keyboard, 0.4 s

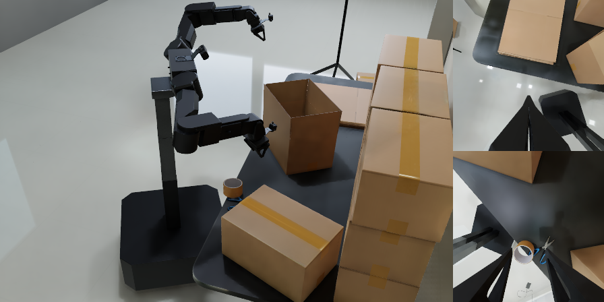R 137 1093 1591, 15 97 17, 55 6 -84, 55. L 209 892 2425, 50 87 -4, -8 0 -100, 0. Base. Camera 1297, 0 56 83, 100 0 0

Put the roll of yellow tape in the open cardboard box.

R> a27 f28 s18 k6 q5 j3
